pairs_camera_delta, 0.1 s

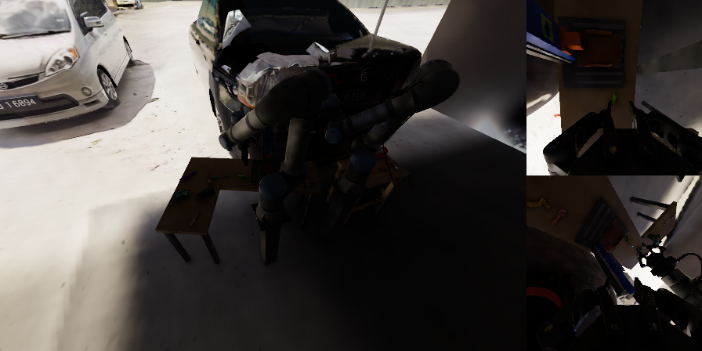R 141 -259 1143, -71 40 58, -60 11 -80, 50. L -104 -80 1195, 10 76 65, 0 65 -76, 35. Camera 1448, 0 -70 -71

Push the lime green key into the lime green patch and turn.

R: position x=+0 y=+0 z=+0 grip=+1 | L: position x=-6 y=+20 z=+25 rotation rx=+3.2 ry=+1.0 rz=+8.0 grip=-1
